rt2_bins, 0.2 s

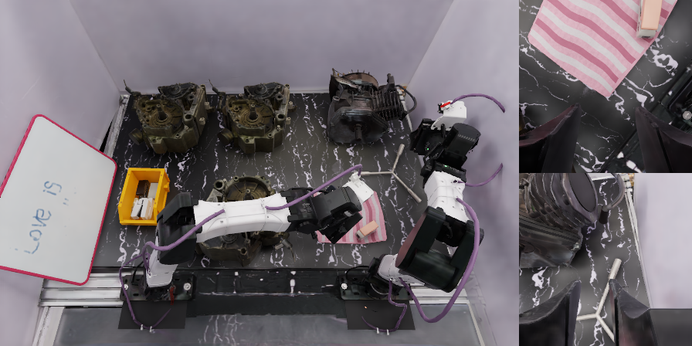R 392 -453 203, 94 -9 -32, -10 -100 -1, 29. L 142 -175 146, 40 -52 -76, -80 -60 -2, 52. Camera -183 18 949, 51 0 -86, 0 -100 0

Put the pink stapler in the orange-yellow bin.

0 128 128 128 128 128 128 171 126 113 114 128 128 125 101
